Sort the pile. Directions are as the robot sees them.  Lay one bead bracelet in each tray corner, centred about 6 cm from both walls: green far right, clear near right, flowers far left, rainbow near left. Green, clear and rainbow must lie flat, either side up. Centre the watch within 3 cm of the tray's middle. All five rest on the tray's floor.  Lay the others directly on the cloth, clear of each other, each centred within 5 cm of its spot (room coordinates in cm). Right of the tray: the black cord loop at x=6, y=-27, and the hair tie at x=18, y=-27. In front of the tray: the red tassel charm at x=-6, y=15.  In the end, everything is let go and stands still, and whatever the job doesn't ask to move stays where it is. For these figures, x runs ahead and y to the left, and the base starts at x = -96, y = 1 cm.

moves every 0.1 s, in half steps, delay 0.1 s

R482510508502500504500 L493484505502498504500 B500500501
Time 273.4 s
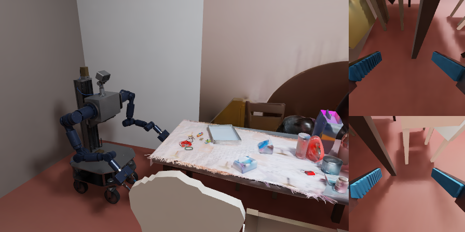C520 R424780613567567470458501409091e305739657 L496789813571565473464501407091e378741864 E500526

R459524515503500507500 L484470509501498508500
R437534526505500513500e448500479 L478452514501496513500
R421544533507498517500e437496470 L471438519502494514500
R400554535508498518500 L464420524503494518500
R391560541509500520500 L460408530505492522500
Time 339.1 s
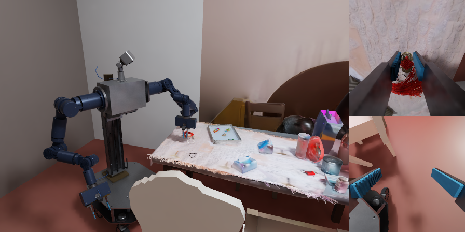C520 R395750514532589467429499429091e306677568 L525696665498600500405498532022e542652722 E546552

L559500615504448504490e514444652
L557500615504448504490e496416662
L559498617504450504490
R500496500 L555496619506450504490
R500502500 L551500611506454504490
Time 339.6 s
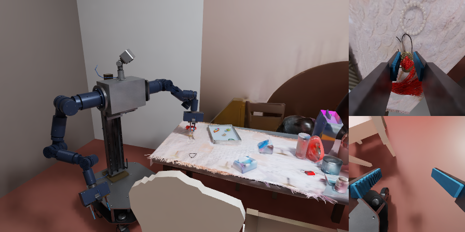C520 R395749513532589467430499429091e307675568 L540695695494600501401494484022e538641757 E546552

R498504500 L547500601504456504490
R500504500 L529528570502476502490
L515556544
L508558520
L500550506
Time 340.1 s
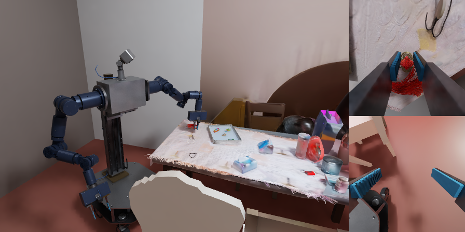C520 R395750513532589467430499429091e307675568 L548704712492600501406493466023e526643771 E546551

L498538500
L500530500
L500516500500500500516
L500504500500500500516
L500500500500500500510
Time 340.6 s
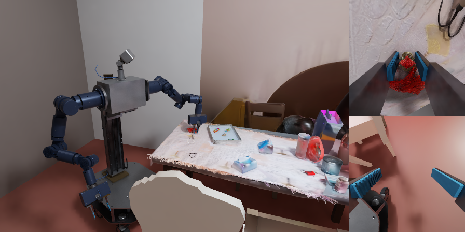C520 R395750513532589467430499429091e307675568 L548710712492600501406493466038e523645771 E546551

hold
hold
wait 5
L500482500
L500464500
L500442498
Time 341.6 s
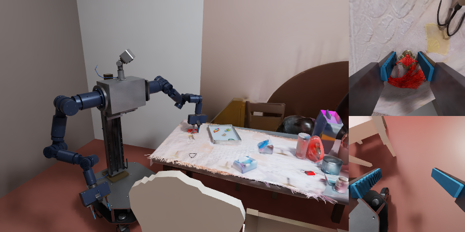C520 R395750513532589467430499429091e307675568 L548707713492600502406493466038e525644770 E546552

L500426498502502500500
L487442466
L473462432502504500500
L471482424502506500480
L471494424502504500480
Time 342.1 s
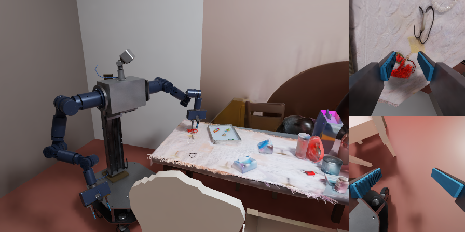C520 R395750513532589467430499429091e307675568 L542695702491600504406493467025e535638764 E546552

L477498440500502500494
L485498454
L492498476
L500498492
hold
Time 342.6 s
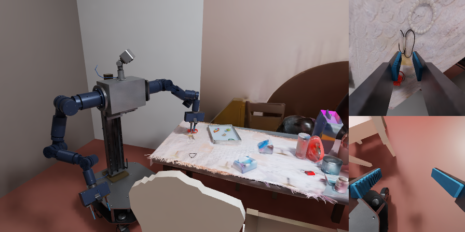C520 R394750513532589467430499429091e307675568 L539695691491599504405492469020e543638753 E546552

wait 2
L504512492500506498500
L508526484500512496500
L506528484500512498500
L504528488500508500500
L502526494
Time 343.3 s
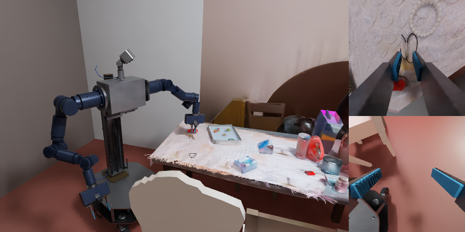C520 R394750513532589467430499429091e307675568 L540701689493600505403494476020e542640752 E546552

L500524498
L500522498
L500520500
L500512500500500500480
L500504500500500500480
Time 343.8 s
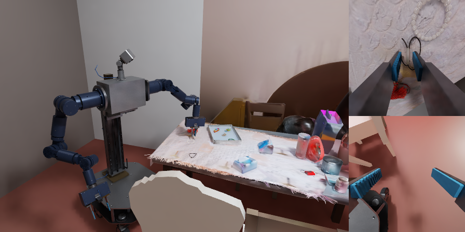C520 R394750513532589467430499429091e307675568 L541706688493600505403495476005e541642751 E546552

hold
hold
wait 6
L498482500
L500466500
L502446500
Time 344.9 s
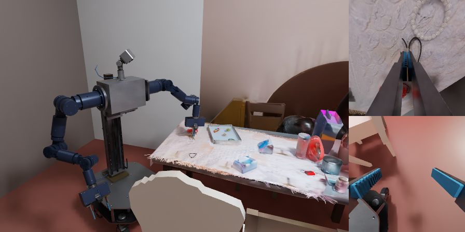C520 R394750513532589467430499429091e307675568 L540704688493600505403494476002e542642751 E546552

L500432500
L500458498
L502488498
hold
hold
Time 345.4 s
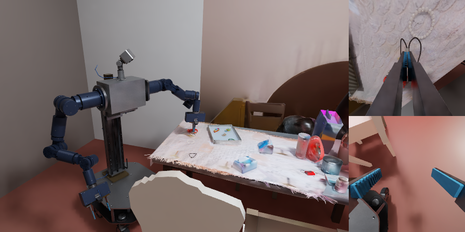C520 R394750513532589467430499429091e307675568 L541695688493600504403495476002e545639747 E546552

L506498482
L510498462500498498499
L517496434
L523496416496498498499
L530494396496496496499
L532494384498496496499
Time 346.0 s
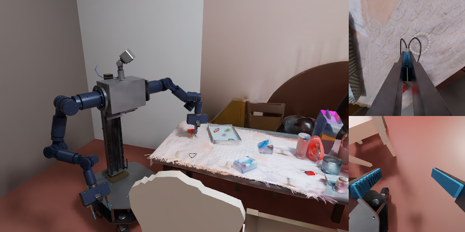C520 R395750513532589467430499429091e307675568 L545695671494600504404496473002e547641732 E546552

L534492379496498496499
L532494379496498496499
L532494377496496496499
L532494377496496496499
L532492379496496496499
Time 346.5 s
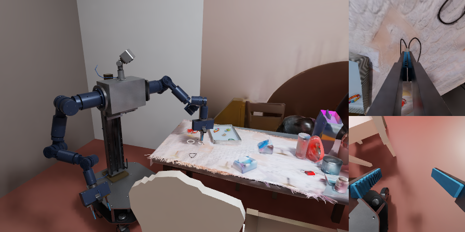C520 R395750513532589467430499429091e307675568 L555695640498600502405498470002e547638703 E546552

L532492379498496496499
L530492380498496496499
L530492384496498496499
L523510410
L515528434
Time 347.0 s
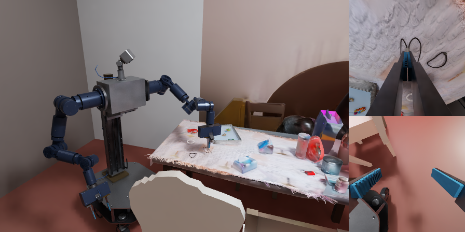C520 R395750513532589467430499429091e307675568 L563695610501600499405501468002e542628678 E546552

L506540468
L500540488
L498536500
L498530500e488520498
L500516500500498500518
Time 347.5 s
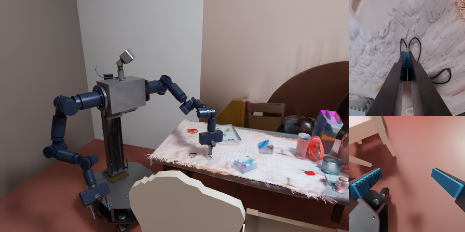C520 R394750513532589467430499429091e307675568 L564705606501600499405501468002e537627671 E546552

L498504500500498500518
L500498500500500500507
hold
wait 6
L500482500
L500464500
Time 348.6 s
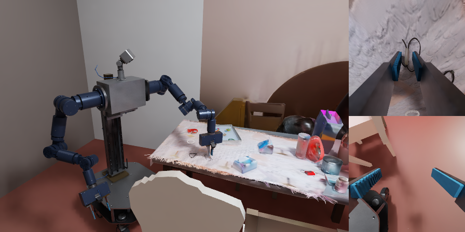C520 R394750513532589467430499429091e307675568 L563705607501600500405501468019e537629672 E546552

L494448510
L488438520
L471466560502500502500
L453496591504498504500
L447512609506498504500
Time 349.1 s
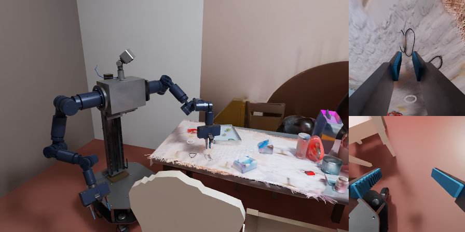C520 R394750513532589467429499429091e307675568 L557694617501600500406501467019e541634681 E546552

L445510607e501576584
L445510609504500502500e493570580
L443510609504500504500
L445508607
L445508607504500504500
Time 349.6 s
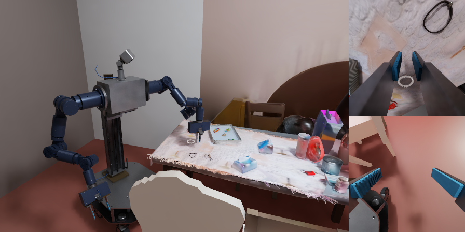C520 R394750513532589467430499429091e307675568 L542696645498600502406499466019e542649703 E546552

L445508605504500504500
L447508601504500502500e509504590
L455506585e517486582
L463504572504500502500
L473504550
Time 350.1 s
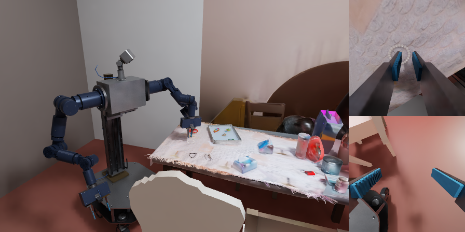C520 R395750513532589467430499429091e307675568 L529698668496600505406498466019e542652723 E546552

L481502536e511480540
L490500518e516478526
L500500506
hold
hold
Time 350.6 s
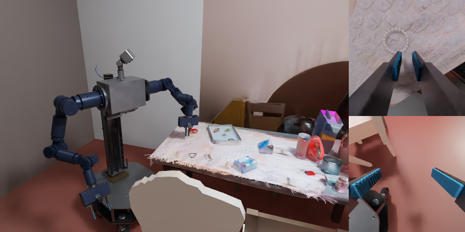C520 R395750513532589467430499429091e307675568 L527698673495600506406498465019e542651729 E546552

L502516490500504500500
L502532480498510500500
L502536480498508500500
L502534486500506500500
L502530492e498500506
L502528496e498500510
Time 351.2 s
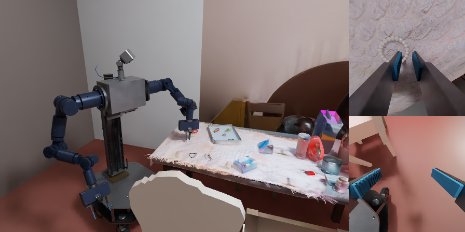C520 R395750513532589467430499429091e307675568 L527707669495600505404497471019e541653729 E546552

L502526500
L500524500
L500514500500500500481
L500504500500500500481
L500500500500500500492
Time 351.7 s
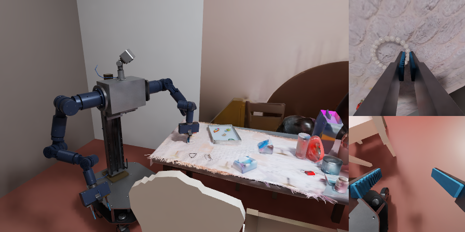C520 R395750513532589467430499429091e307675568 L528711669496600505404497471008e540654730 E546552

L500500502500500500493
L500500500500500500493
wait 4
L500488500
L500476502
L502460500
L502450500
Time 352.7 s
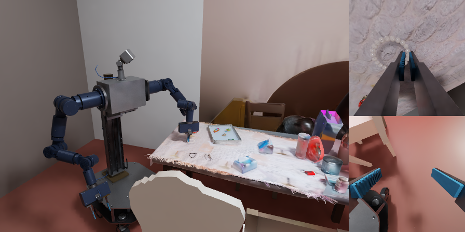C520 R395750513532589467430499429091e307675568 L528707669496600506404498471008e541653728 E546552

L502440498
L500434498
L500460498
L502488498e510484502
Le508488506
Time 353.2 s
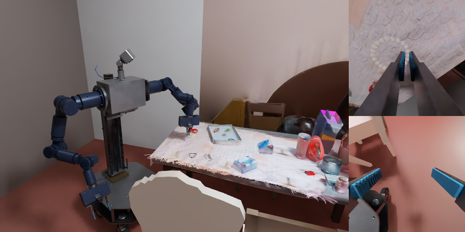C520 R395750513532589467430499429091e307675568 L528696669496600505404497472008e545648725 E546552

hold
hold
hold
L520500502500496500493
L540500503498492500493
L564498503498486498493
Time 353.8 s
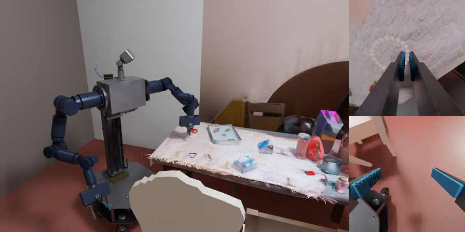C520 R395750513532589467430499429091e307675568 L532696669496600504405497469008e546646727 E546552

L580498503498482496493
L598496506498478496493
L610496506498476498493
L616496504498476498493
L618496504498474496493
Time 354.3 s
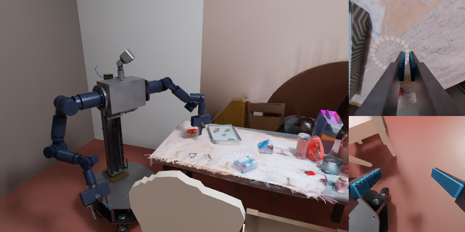C520 R395750513532589467430499429091e307675568 L558696671498600502413499451008e549640732 E546552

L616496506498474496493
L616496504496476496493
L604500502496480496493
L590504501498484496493
L556530501500492498493
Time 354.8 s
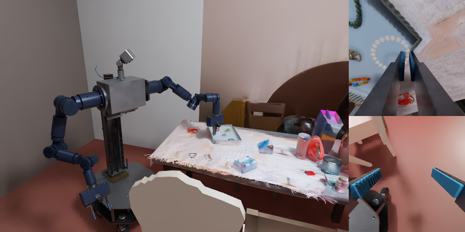C520 R395750513532589467430499429091e307675568 L586696672500600500425500434008e551635730 E546552

L528556500
L510556500
L502544500
L500532500
L500528500
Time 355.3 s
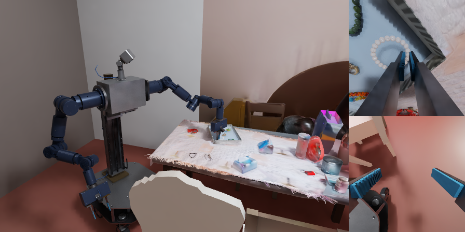C520 R395750513532589467430499429091e307675568 L590708672501600500425500434008e550637728 E546552

L500514500500500500515
L500504500500500500515
L500500500500500500506
hold
hold
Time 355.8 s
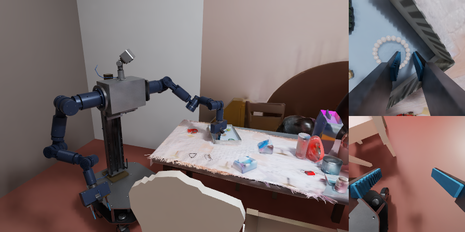C520 R395750513532589467430499429091e307675568 L590710672501600500425500434022e550637728 E546552

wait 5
L500480500
L500462500
L502438500498512496500
L502420500500522492500
L492406510500530490500
L484400516500536488500
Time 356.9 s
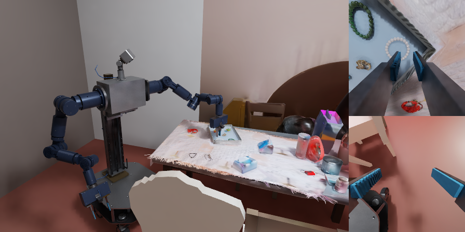C520 R395750513532589467430499429091e307675568 L589693672505600500416504446022e552632733 E546552

L461408537500538486500
L443416553500540486500
L435424561502540486540
L435426561502540486540e483466574
L445438555502534488540e481470562
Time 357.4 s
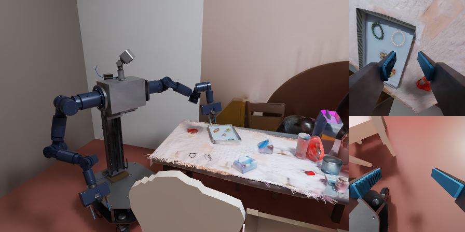C520 R394750513532589467429499429091e307675568 L575670684518598495403516480061e551622748 E546552

L453450545502528492531
L466462532500520494517
L478474524500514494500
L488488512502506498500
L496498504
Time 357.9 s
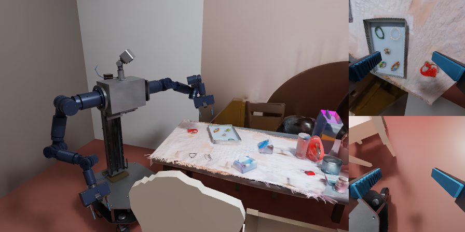C520 R395750513532589467430499429091e307675568 L567662692522597493402522497091e547617758 E546552

hold
hold
hold
hold
hold
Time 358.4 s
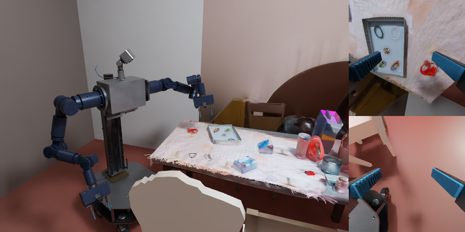C520 R395750513532589467430499429091e307675568 L567662692522597493402522497091e547617758 E546552

hold
hold
hold
hold
hold
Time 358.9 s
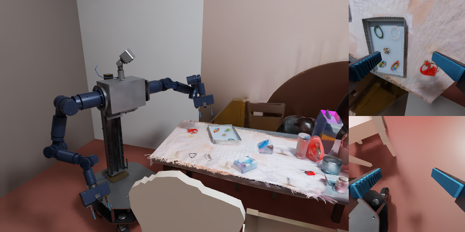C520 R395750513532589467430499429091e307675568 L567662692522597493402522497091e547617758 E546552

hold
hold
hold
hold
hold
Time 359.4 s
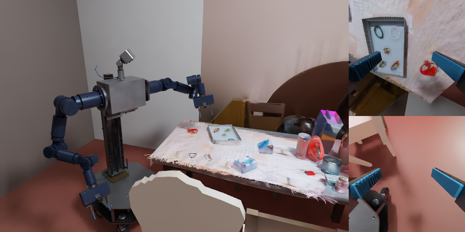C520 R395750513532589467430499429091e307675568 L567662692522597493402522497091e547617758 E546552

done
